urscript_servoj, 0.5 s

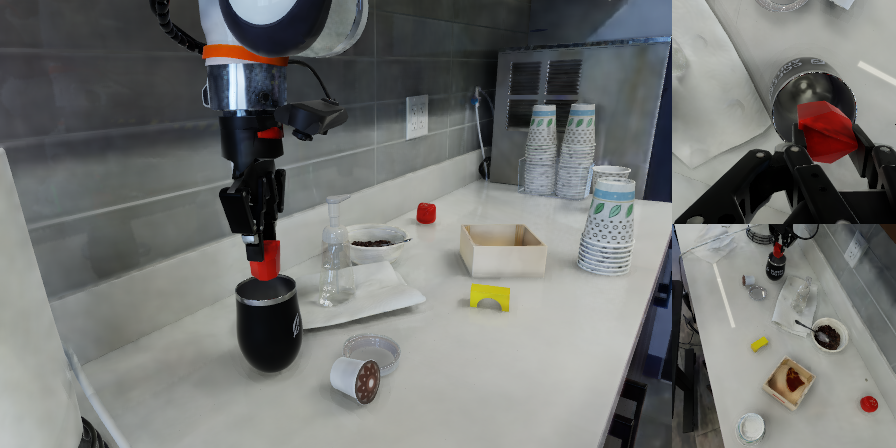R joints 10 19 19 -111 -7 130 -5, 543 288 171, 0 1 -100, -61 79 1, 36. Camera 67 528 368, 76 -57 -31, -61 -79 -4
servoj([0.1757, 0.3381, 0.3312, -1.9404, -0.1287, 2.2633, -0.0814])
rq_move(150)

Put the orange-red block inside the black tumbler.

servoj([0.1960, 0.4246, 0.3054, -1.9554, -0.1609, 2.3635, -0.0631])
rq_move(255)
